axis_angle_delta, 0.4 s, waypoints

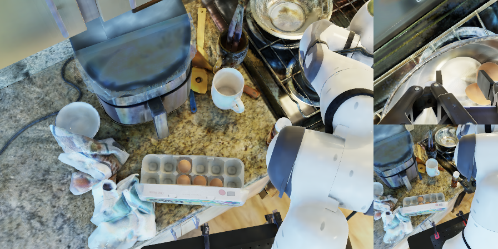R 545 -341 78, 0 0 -100, 29 96 0, 50. Camera 78 173 1284, 32 -6 -95, -18 -98 0

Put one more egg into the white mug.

position: 0.9 0.5 7.1; rotation: -0.15 0.22 -0.96 0.1; gripper: 5.0
